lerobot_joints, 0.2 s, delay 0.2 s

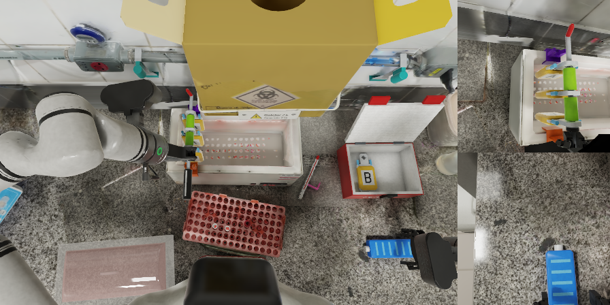R joints -119 -14 -34 -104 -20 -32 42, 129 -449 67, 0 11 -99, 100 2 0, 61. L joints -72 -54 115 102 74 86 -249, 323 97 227, 17 -30 -94, 0 -95 30, 8. Camera 149 5 845, 29 0 -96, 1 -100 0
{"right_j1.pos": -119.1, "right_j2.pos": -13.8, "right_j3.pos": -34.2, "right_j4.pos": -104.2, "right_j5.pos": -20.2, "right_j6.pos": -32.3, "right_j7.pos": 42.4, "right_grip.pos": 99, "left_j1.pos": -71.7, "left_j2.pos": -53.6, "left_j3.pos": 114.8, "left_j4.pos": 101.6, "left_j5.pos": 74.0, "left_j6.pos": 85.7, "left_j7.pos": -249.1, "left_grip.pos": 12}

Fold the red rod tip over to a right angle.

{"right_j1.pos": -119.1, "right_j2.pos": -13.8, "right_j3.pos": -34.2, "right_j4.pos": -104.2, "right_j5.pos": -20.2, "right_j6.pos": -32.3, "right_j7.pos": 42.4, "right_grip.pos": 99, "left_j1.pos": -70.7, "left_j2.pos": -54.1, "left_j3.pos": 115.4, "left_j4.pos": 102.7, "left_j5.pos": 75.1, "left_j6.pos": 84.7, "left_j7.pos": -249.3, "left_grip.pos": 0}
